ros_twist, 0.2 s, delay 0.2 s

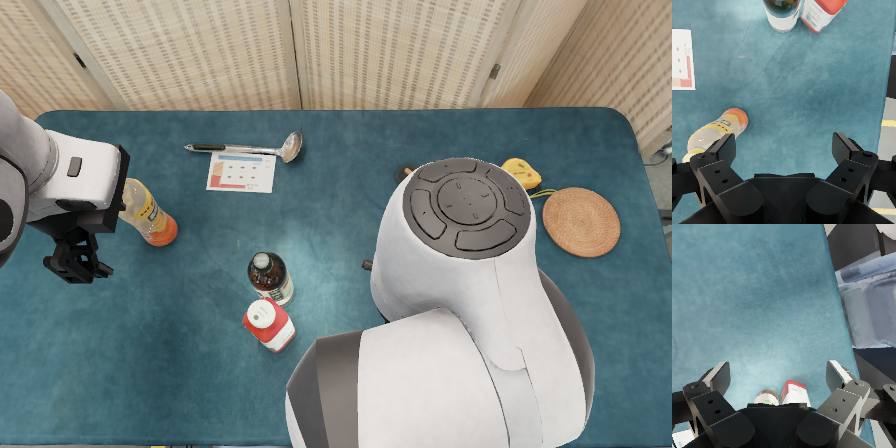R 336 -80 294, 1 -1 -100, -96 28 -1, 85. L 430 302 299, 1 -1 -100, -100 -3 -1, 85. Camera 228 -9 839, 39 2 -92, 3 -100 -1

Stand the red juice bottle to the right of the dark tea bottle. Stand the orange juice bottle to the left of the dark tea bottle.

right_twist: {linear: {x: 0.013, y: 0.132, z: -0.030}, angular: {x: -0.01, y: -0.01, z: -0.25}}
right_gripper: {position: 0.085}
left_twist: {linear: {x: 0.088, y: 0.046, z: -0.016}, angular: {x: -0.02, y: -0.01, z: -0.01}}
left_gripper: {position: 0.085}
